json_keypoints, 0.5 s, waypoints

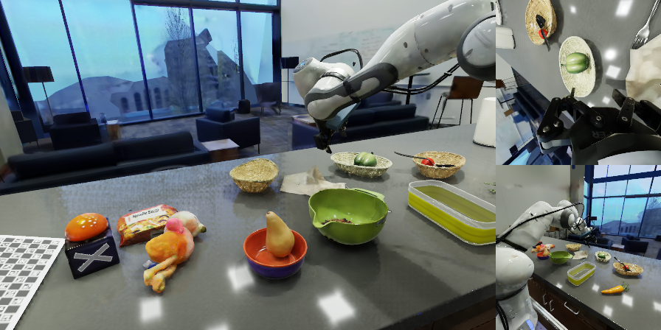R 785 -32 132, 13 -53 -83, -17 82 -55, 87. Camera -15 607 422, 89 -31 -34, -35 -94 -5
{"arm": {"points": [768.7, 32.6, 232.1, 794.1, -75.3, 161.4, 775.4, 12.2, 102.4]}}

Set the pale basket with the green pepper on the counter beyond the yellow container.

{"arm": {"points": [766.0, 31.6, 237.0, 790.5, -76.4, 166.2, 771.1, 11.1, 107.2]}}
